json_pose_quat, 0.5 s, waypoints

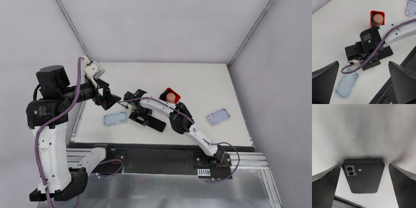R 246 92 13, 1 2 -100, 90 -44 0, 89. L 205 205 391, 63 -68 -37, -73 -68 0, 90. Camera -114 16 848, 49 2 -87, 2 -100 -1
{"right": {"position": [0.246, 0.092, 0.013], "rotation": [0.007, -0.849, -0.529, -0.012], "gripper": 0.089}, "left": {"position": [0.205, 0.205, 0.391], "rotation": [0.225, 0.760, -0.331, 0.512], "gripper": 0.090}}

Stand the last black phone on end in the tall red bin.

{"right": {"position": [0.244, 0.094, 0.013], "rotation": [0.010, -0.844, -0.536, -0.014], "gripper": 0.048}, "left": {"rotation": [0.226, 0.757, -0.334, 0.514]}}
